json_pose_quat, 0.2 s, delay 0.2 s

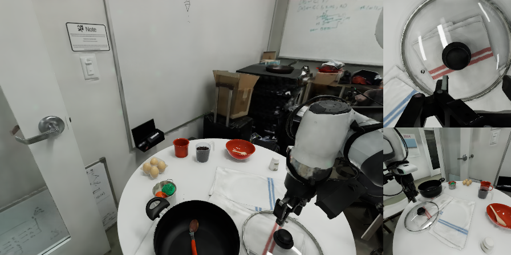R 432 74 148, 0 -1 -100, 41 91 -1, 71. Camera 446 528 617, 53 -72 -45, -80 -60 1
{"arm": {"position": [0.432, 0.074, 0.148], "rotation": [0.001, -0.208, -0.978, 0.003], "gripper": 0.071}}

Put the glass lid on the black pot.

{"arm": {"position": [0.426, 0.060, 0.157], "rotation": [0.002, -0.182, -0.983, 0.000]}}
